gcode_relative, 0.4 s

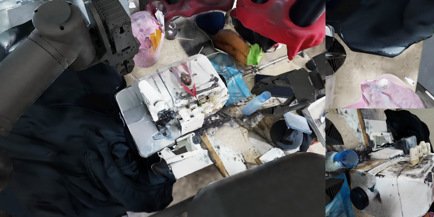R 279 -277 90, 20 80 -57, 97 -25 -1, 57. L 502 42 134, 8 0 -100, 13 -99 1, 0. Camera 149 74 698, 33 -14 -93, -39 -92 0

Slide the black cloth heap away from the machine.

T1 G91 G1 X-19.9 Y-10.6 Z81.9 A-4.2 B0.9 C-1.3 S74.4
T2 G91 G1 X5.1 Y-17.9 Z-65.5 A0.2 B0.2 C3.6 S0.5
